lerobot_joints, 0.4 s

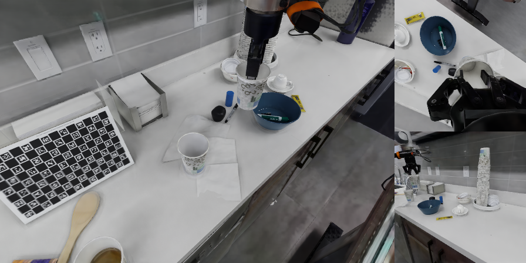R joints 8 3 13 -108 -4 110 -9, 537 189 257, -1 -6 -100, -53 85 -5, 50. Camera 267 607 556, 52 -44 -73, -64 -77 1
{"j1.pos": 7.9, "j2.pos": 3.5, "j3.pos": 13.3, "j4.pos": -107.9, "j5.pos": -4.4, "j6.pos": 109.9, "j7.pos": -8.5, "grip.pos": 57}

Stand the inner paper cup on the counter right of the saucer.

{"j1.pos": 4.5, "j2.pos": -3.5, "j3.pos": 9.6, "j4.pos": -117.1, "j5.pos": -1.2, "j6.pos": 114.6, "j7.pos": -18.6, "grip.pos": 57}
